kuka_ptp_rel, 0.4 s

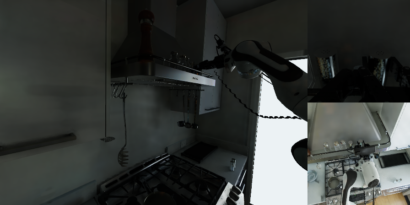R joints -66 -18 44 -67 58 127 146, 585 66 858, 94 32 -14, 32 -95 0, 40. Camera -15 687 691, 89 -46 -8, -45 -89 3

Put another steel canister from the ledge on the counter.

PTP_REL {A1 -0.50, A2 0.76, A3 0.93, A4 1.36, A5 -0.65, A6 0.65, A7 0.20}
GRIP(0.1)
